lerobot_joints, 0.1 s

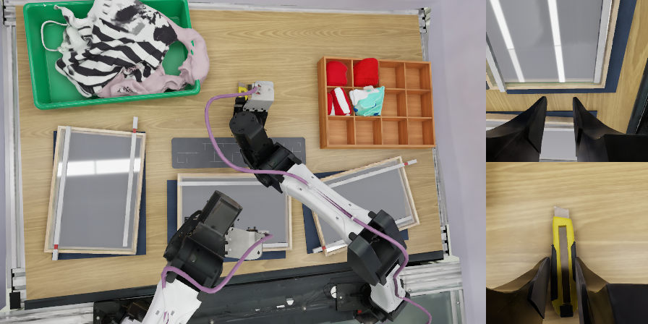R joints 42 139 102 -2 35 24, 506 39 19, 85 0 -53, 0 -100 0, 28. L joints -34 79 60 -61 12 56, 200 163 104, 1 -26 -97, -100 1 -1, 27. Camera 304 199 864, 7 -18 -98, -2 -98 18
{"right_j1.pos": 42.4, "right_j2.pos": 138.9, "right_j3.pos": 102.4, "right_j4.pos": -1.7, "right_j5.pos": 35.3, "right_j6.pos": 24.5, "right_grip.pos": 29, "left_j1.pos": -34.1, "left_j2.pos": 78.8, "left_j3.pos": 60.0, "left_j4.pos": -61.3, "left_j5.pos": 12.1, "left_j6.pos": 56.3, "left_grip.pos": 29}

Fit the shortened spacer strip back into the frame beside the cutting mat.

{"right_j1.pos": 41.7, "right_j2.pos": 135.3, "right_j3.pos": 104.6, "right_j4.pos": -9.4, "right_j5.pos": 33.8, "right_j6.pos": 28.0, "right_grip.pos": 0, "left_j1.pos": -34.1, "left_j2.pos": 83.0, "left_j3.pos": 63.2, "left_j4.pos": -60.4, "left_j5.pos": 12.1, "left_j6.pos": 56.1, "left_grip.pos": 28}
